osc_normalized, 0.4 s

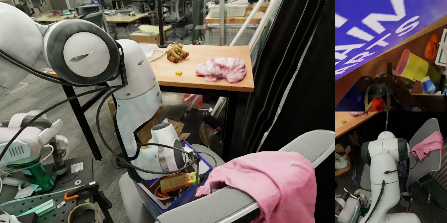R 521 121 -317, 17 -25 -95, -96 19 -22, 57. Camera 370 -303 424, 19 80 -57, 96 -28 -7

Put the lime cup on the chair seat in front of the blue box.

[0.000, -0.003, -0.002, -0.006, 0.003, -0.007, -0.31]
